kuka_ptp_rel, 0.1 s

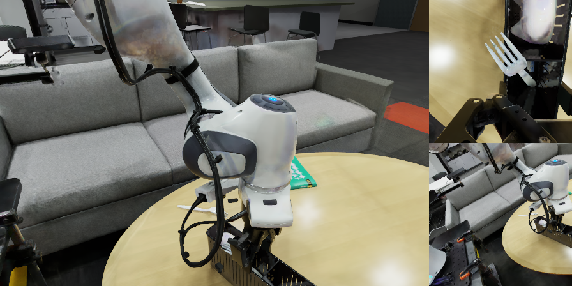R joints 7 58 -15 -96 27 151 44, 638 -92 110, 0 1 -100, 94 33 0, 60. Camera 391 -423 601, 37 80 -48, 91 -42 0

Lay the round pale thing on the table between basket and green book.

PTP_REL {A1 -0.05, A2 -0.25, A3 0.09, A4 -0.51, A5 0.12, A6 0.25, A7 -0.11}
GRIP(49.4)
